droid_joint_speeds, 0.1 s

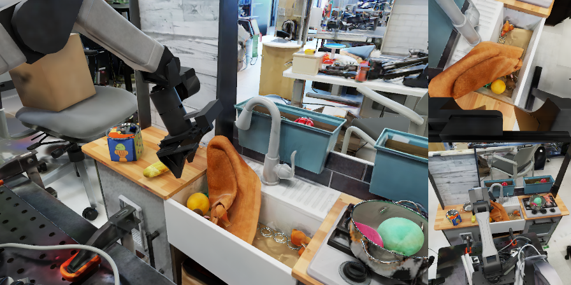R joints 6 159 123 -46 23 75, 523 29 217, 17 -38 -91, -94 -34 -3, 67. Camera 117 -406 599, 68 56 -47, 64 -77 0

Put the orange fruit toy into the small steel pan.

[-0.17, 0.02, -0.14, 0.03, -0.19, 0.51, 0.09]
